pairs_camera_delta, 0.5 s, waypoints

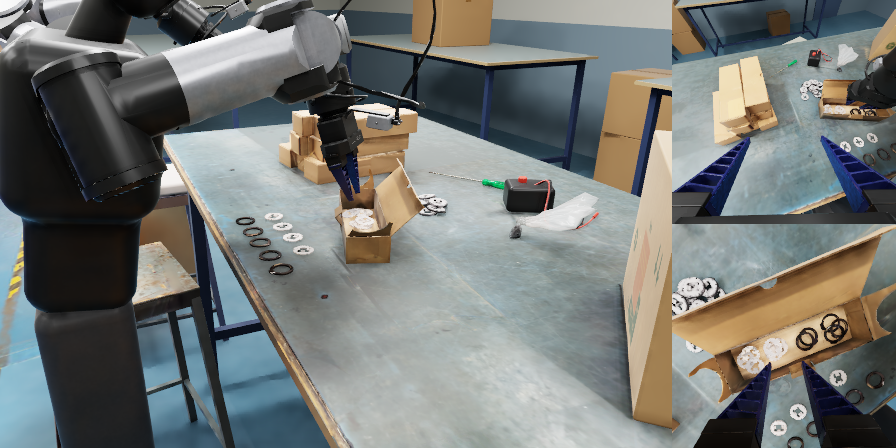R 35 -61 1102, 32 91 26, -30 35 -89, 46. L -166 -315 1258, 80 50 32, 13 38 -92, 103. Camera 439, -1 -93 -38

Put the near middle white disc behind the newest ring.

R: position x=+21 y=+6 z=+27 rotation rx=+0.4 ry=+1.2 rz=+0.2 grip=-1
